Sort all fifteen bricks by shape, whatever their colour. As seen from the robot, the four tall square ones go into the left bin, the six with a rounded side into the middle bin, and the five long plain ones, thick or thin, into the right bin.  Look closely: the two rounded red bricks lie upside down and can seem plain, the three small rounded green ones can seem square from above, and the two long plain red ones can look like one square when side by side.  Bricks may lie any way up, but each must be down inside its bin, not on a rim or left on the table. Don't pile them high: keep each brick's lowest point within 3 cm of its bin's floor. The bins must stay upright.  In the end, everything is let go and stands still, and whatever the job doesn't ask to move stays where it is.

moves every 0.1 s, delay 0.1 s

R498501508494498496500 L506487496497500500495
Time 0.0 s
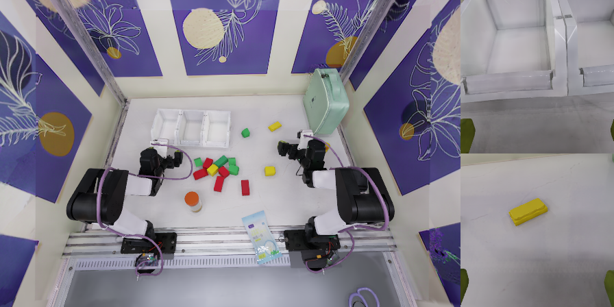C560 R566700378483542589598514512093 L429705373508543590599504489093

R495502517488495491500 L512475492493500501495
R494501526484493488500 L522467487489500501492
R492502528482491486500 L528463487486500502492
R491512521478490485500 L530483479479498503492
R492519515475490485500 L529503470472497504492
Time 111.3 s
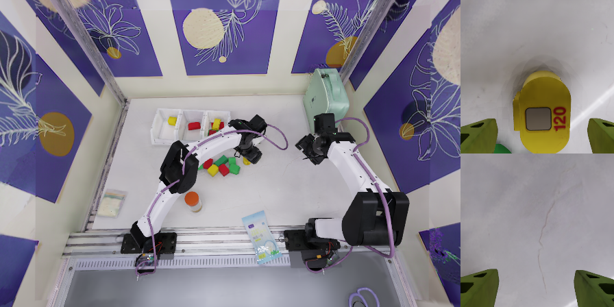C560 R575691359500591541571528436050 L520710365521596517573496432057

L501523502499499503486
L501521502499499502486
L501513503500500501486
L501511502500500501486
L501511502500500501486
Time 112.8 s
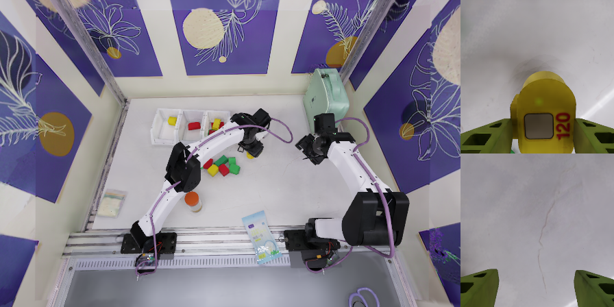C560 R575691359500591541571528436050 L523702368522596520573497432039

L468451500503507503490
L460454505506510504490
L452446513509512503490
L448440517512513503490
L449437519514515502490
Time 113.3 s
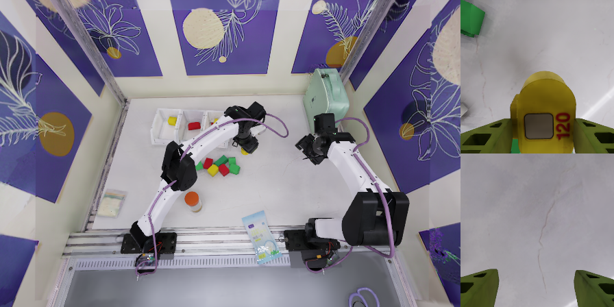C560 R575691359500591541571528436050 L515696370519596519568501427039

L451443518514516503490
L452449518514517503490
L453454520515517503490
L452457521516518503490
L453457522517518503490
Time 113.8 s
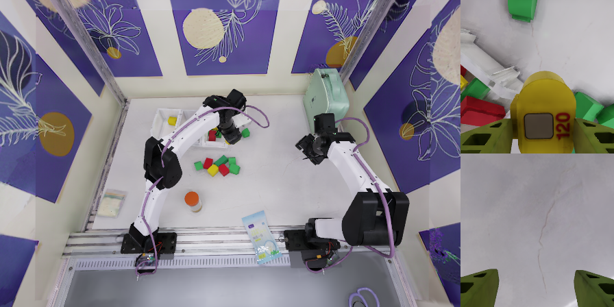C560 R575691359500591541571528436050 L498689377516596524555512417039

L455456523518518503490
L456456524518518503490
L456457523518519503490
L455458522518519504490
L455459521518519504490
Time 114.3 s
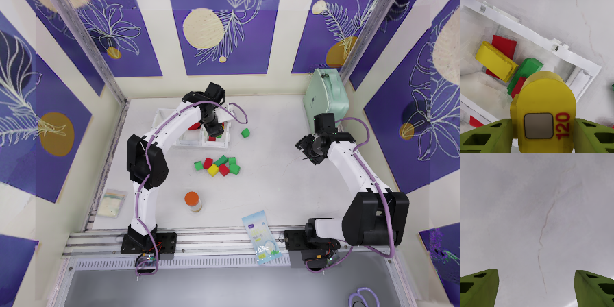C560 R575691359500591541571528436050 L482687387515594532538524411039

L457459521518519504490
L459460520518519504490
L460461519518519504490
L462462518518519503490
L476461512515516501490
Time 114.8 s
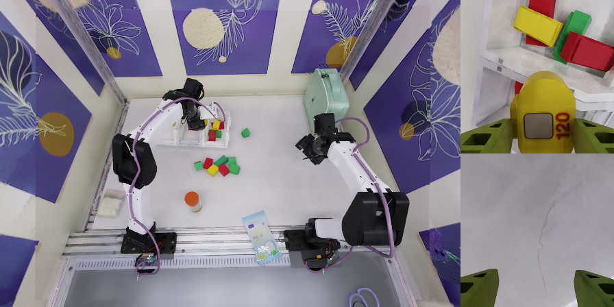C560 R575691359500591541571528436050 L463687396512591540520537409039

L480465510515515500490
L484469508514515500490
L483473507513514500490
L486468506512510499490
L491469504512508498490
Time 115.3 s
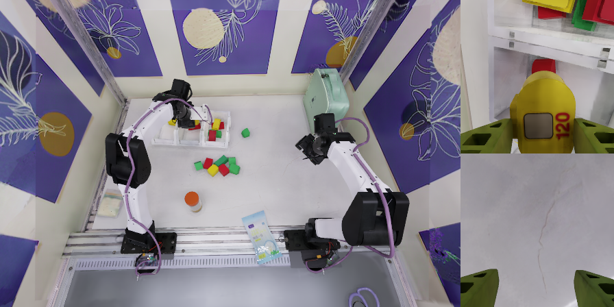C560 R575691359500591541571528436050 L454689401512589544507544410038

L497472501511507497490
L498476499509507497490
L497473500509506496490
L496470501510505496490
L496472500509504496490
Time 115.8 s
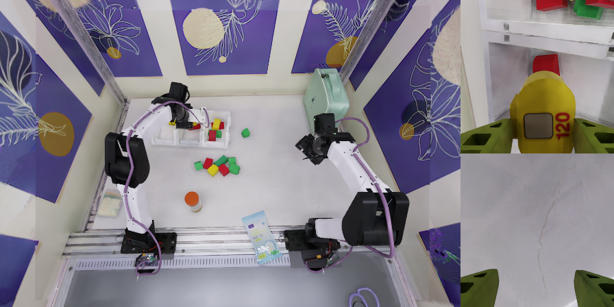C560 R575691359500591541571528436050 L453693402513588546502546411038

L496473499509504496490
L497471500509504496490
L497469500509504496490
L497465500509504496490
L498464500508504496490
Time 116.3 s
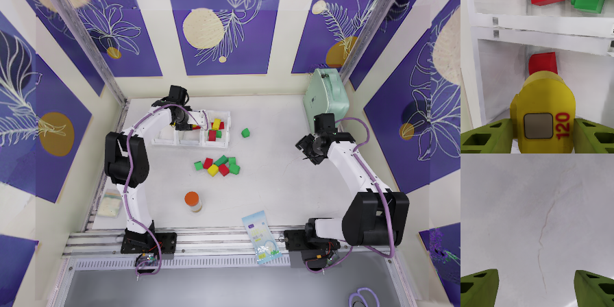C560 R575691359500591541571528436050 L452696402513587547501547412038

L498464499508503496490
L499464498507503496490
L499464498507503496490
L499466498507503496490
L499472498506502497490
